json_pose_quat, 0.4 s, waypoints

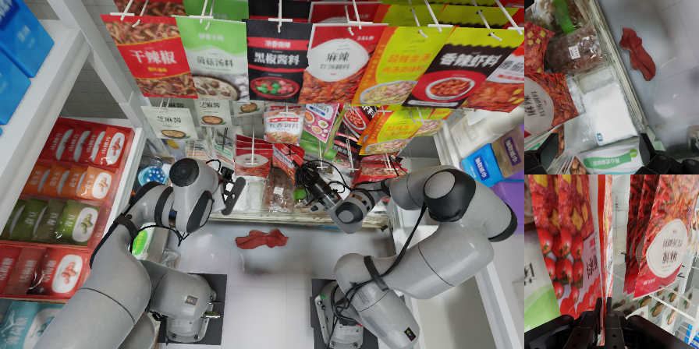R 505 -101 327, 70 68 21, -70 72 0, 6. L 327 162 411, 27 -12 -95, -87 40 -30, 90. Camera -37 23 1277, 45 1 -89, 4 -100 1
{"right": {"position": [0.505, -0.101, 0.327], "rotation": [0.720, -0.237, 0.583, 0.290], "gripper": 0.006}, "left": {"position": [0.327, 0.162, 0.411], "rotation": [0.082, -0.532, 0.833, -0.127], "gripper": 0.090}}

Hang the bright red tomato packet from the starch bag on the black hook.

{"right": {"position": [0.509, -0.107, 0.328], "rotation": [0.725, -0.227, 0.588, 0.277], "gripper": 0.018}, "left": {"position": [0.326, 0.162, 0.411]}}
